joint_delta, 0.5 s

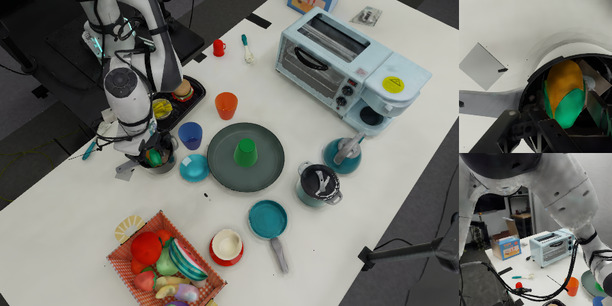R joints 1 25 -26 -129 19 151 -20, 483 -246 53, 0 -3 -100, 32 95 -3, 51. Camera 926 -401 880, -29 35 -89, 76 66 1

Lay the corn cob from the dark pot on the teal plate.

R500500500500500500500454
